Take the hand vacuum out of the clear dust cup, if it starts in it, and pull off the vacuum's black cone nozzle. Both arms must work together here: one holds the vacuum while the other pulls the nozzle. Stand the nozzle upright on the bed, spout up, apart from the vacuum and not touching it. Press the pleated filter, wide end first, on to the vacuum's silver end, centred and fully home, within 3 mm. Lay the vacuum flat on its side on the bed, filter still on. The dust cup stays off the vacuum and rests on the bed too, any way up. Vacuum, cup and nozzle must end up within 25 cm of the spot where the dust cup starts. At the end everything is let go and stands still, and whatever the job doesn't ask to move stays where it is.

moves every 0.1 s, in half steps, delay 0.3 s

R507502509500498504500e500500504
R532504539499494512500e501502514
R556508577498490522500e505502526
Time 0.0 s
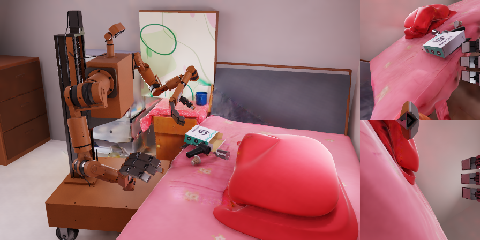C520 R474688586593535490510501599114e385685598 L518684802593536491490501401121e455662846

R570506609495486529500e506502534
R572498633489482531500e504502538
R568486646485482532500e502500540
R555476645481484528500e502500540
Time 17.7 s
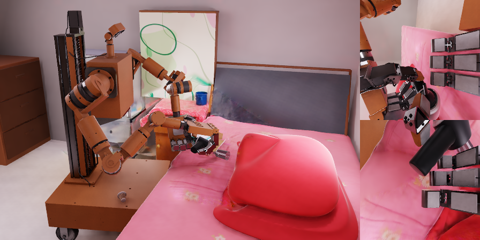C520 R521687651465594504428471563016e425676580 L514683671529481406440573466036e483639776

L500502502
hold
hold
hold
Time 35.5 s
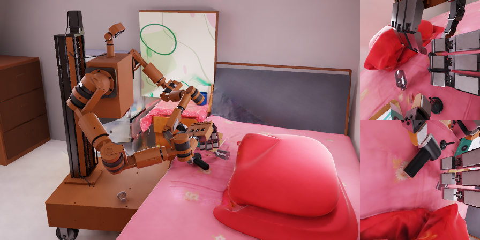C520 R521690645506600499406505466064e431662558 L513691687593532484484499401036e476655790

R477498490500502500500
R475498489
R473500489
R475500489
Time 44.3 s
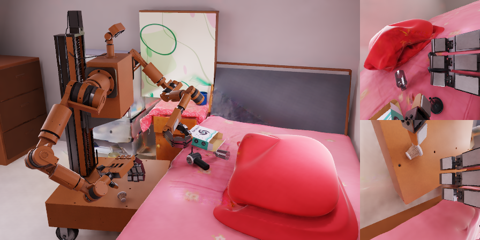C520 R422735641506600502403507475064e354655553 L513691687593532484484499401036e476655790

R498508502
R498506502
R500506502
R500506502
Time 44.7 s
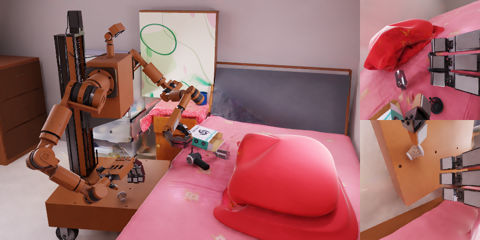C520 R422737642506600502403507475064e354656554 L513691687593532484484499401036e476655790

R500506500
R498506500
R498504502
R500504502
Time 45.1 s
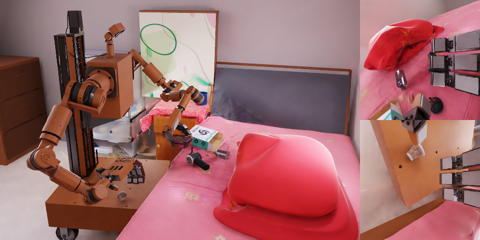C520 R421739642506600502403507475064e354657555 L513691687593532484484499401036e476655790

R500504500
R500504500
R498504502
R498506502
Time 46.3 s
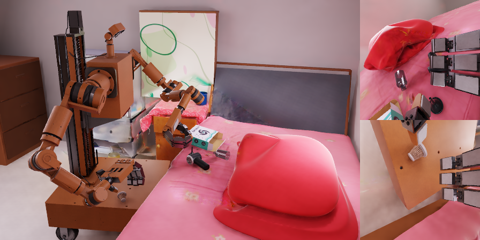C520 R421741643506600502403507475064e355659557 L513691687593532484484499401036e476655790

R500510500e502506504
R502536500e514522517
R500562500e525538530
R498570504500496500500e532544537
R497564506e532540535
R499542506e523526524
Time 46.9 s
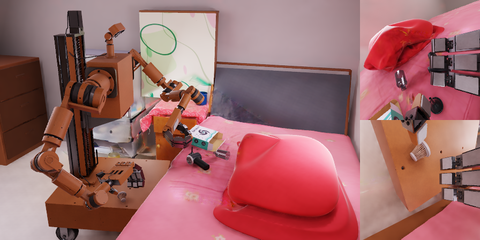C520 R421747642506600502403507475064e357662559 L513691687593532484484499401036e476655790

R500516504e509510511
hold
hold
hold
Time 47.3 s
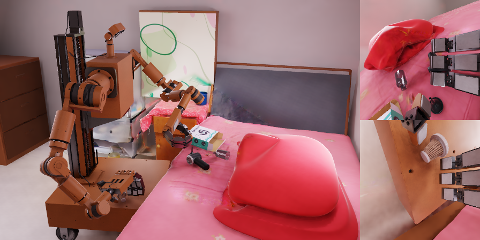C520 R420758643506600502404506474064e362669565 L513691687593532484484499401036e476655790

hold
R506504503500504500460
R511508507500508500460
R506506503500506500496
R502500502500502500494
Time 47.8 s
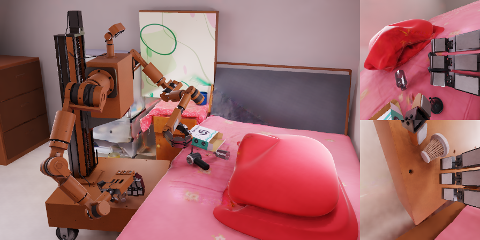C520 R421758644506600502404507474043e362669566 L513691687593532484484499401036e476655790

hold
hold
R500488500
R500476500
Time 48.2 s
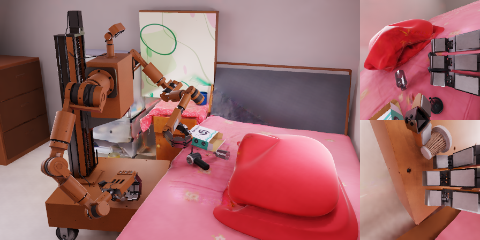C520 R422759645507600502403507477018e362670567 L513691687593532484484499401036e476655790

R500474500
R500474500
R500474498
R500480498
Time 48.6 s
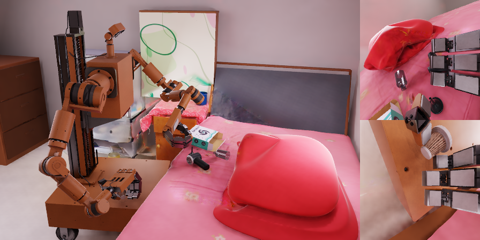C520 R422756645507600502403507477018e360668565 L513691687593532484484499401036e476655790

R498480500
R498474500
R500472500
R500472500
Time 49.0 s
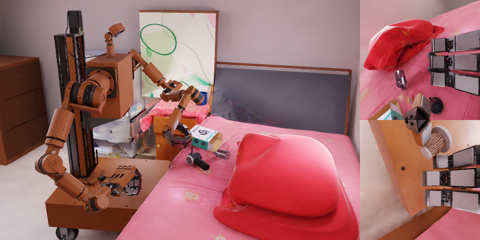C520 R422751645507600502403507477018e358665562 L513691687593532484484499401036e476655790

R500472498
R500480498
R500492500
hold
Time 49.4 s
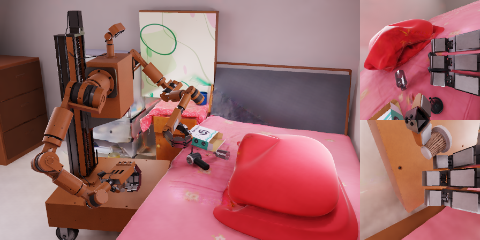C520 R422745645507600502403507477018e356662560 L513691687593532484484499401036e476655790

hold
hold
L502500496499496506500e502498498
L510502483494484517500e501496492
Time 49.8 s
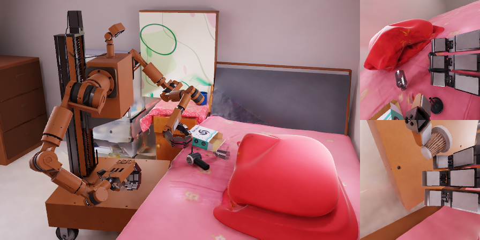C520 R422743645507600502403507477018e355660559 L513691687593532484484499401036e476655790

L521502470487466532500e502494484
L530500459483452548500e504490477
L541502451482442558500e505484471
L547506451483434566500e505482467
L552510456481430572500e503484468
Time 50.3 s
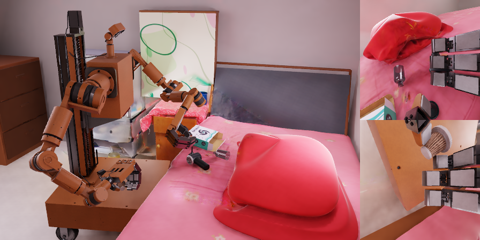C520 R422743645507600502403507477018e355660559 L516692683587548499503491400036e477654788

L555514464483430572500e503484470
L553516470485436568500e503484472
L546518481488444560500e501486474
L537514490493456545500e500490482
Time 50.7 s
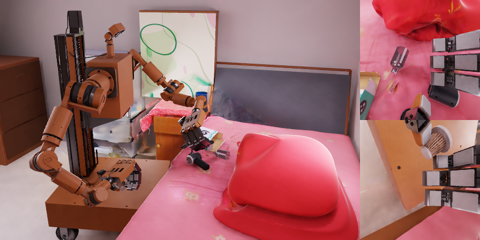C520 R422743645507600502403507477018e355660559 L526694674545586525555495417036e477651782

L523510494495474525500e501492490
L510502497497492508500e502496496
hold
hold
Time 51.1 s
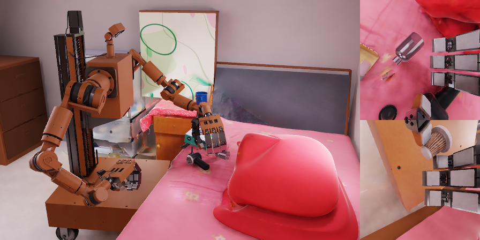C520 R422743645507600502403507477018e355660559 L536698671499596526580517442036e478648777

hold
hold
R505498506e498502504
R521490526502508498500e494508515
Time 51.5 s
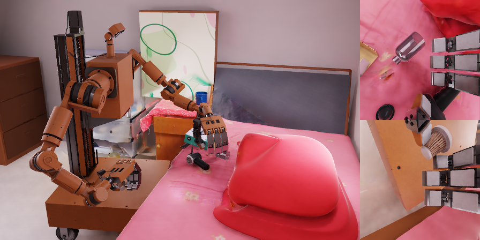C520 R422743645507600502403507477018e355660559 L536698670496597525580518443036e478648776

R543480550501516494500e487514532
R562468570501522490500e481518548
R575454581503530490500e475520565
R589442577501536492500e468520578
R598430568499542494500e465516588
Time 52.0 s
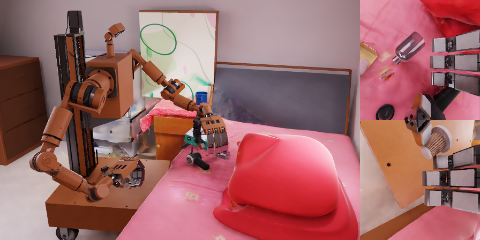C520 R428740652510599501402510485018e353662564 L536698670496597525580518443036e478648776

R602424550500546496500e464510598
R597422526498548502500e465504606
R589424501495552507500e463494610
R578432478493552511500e469486610
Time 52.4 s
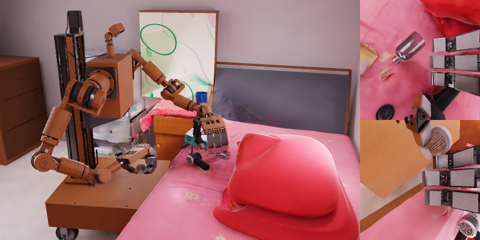C520 R448727667517599497402517513018e347666580 L536698670496597525580518443036e478648776

R560444458496548517500e473480605
R543454445496544519500e478474601
R526464439494540521500e483472590
R512476440494534521500e488472580
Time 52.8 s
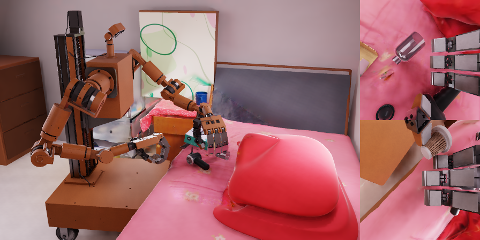C520 R466712665508599487413513547018e340664603 L536698670496597525580518443036e478648776

R501484448496528519500e493474563
R496488458497520514500e495480545
R496496478499510508500e498490522
R499498492e501496510
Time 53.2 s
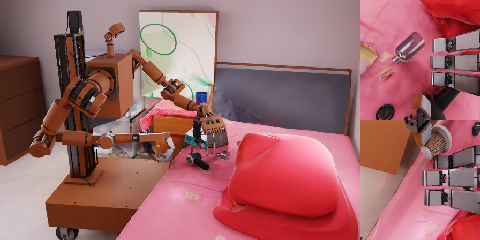C520 R471705652490598482428505569018e336659620 L536698670496597525580518443036e478648776

hold
hold
hold
hold
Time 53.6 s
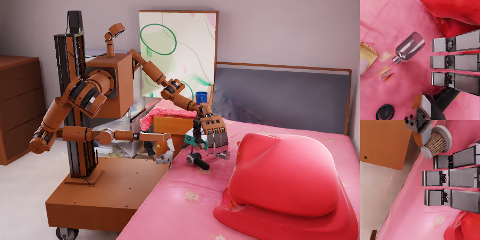C520 R471704648484597482433502574018e336657626 L536698670496597525580518443036e478648776

R506502503e508508499
R519508512502498504500e525528493
R536512518503498506500e548554483
R554512518500500504500e570568481
R571504505494502503500e590574476
R575498488492508503500e600572473
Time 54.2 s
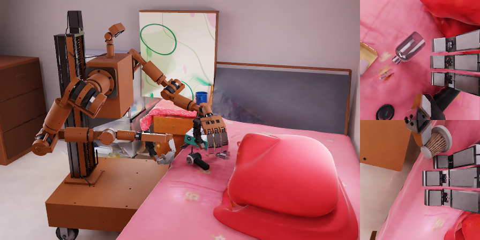C520 R473705650481597484432499574018e340660625 L536698670496597525580518443036e478648776

R578488480496514498500e604562473
R573478470493516495500e596548476
R559476470493514495500e579534482
R538482480498510496500e547518489
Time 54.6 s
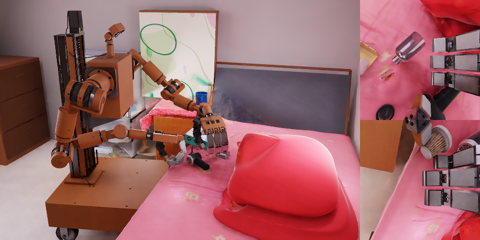C520 R487706650478596483436499576018e357674620 L536698670496597525580518443036e478648776

R517492490e520506496
R504498498
hold
hold
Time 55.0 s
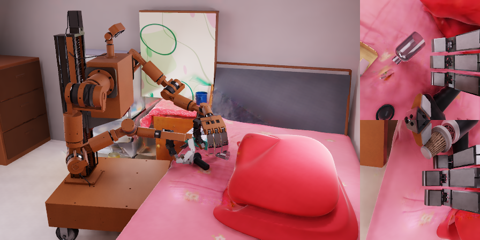C520 R498702645480596482443503582018e372681617 L536698670496597525580518443036e478648776

hold
R502506502 L498510498
R504512502 L498520496
R506512501 L498518496
R506510501500498500500 L498516496500498502500
R504512500 L498516496
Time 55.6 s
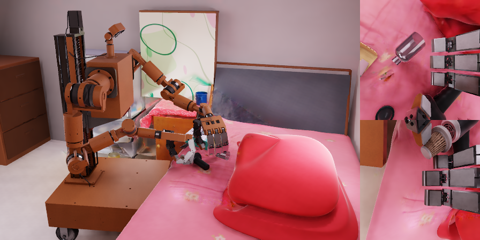C520 R498703645479596482443503582018e372681617 L536699670496597525581518443036e478648776

R504510500 L498514496
R504508502 L498512496
R504506502 L500508498
L498508498
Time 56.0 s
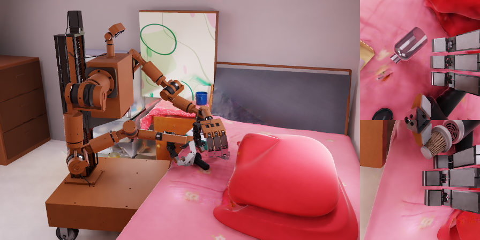C520 R499706646479596482442503581018e372681616 L536703669496597526581518444036e477648774

L498508498
L498508498
Re493496511 L498510500
Re493496511 L500508500
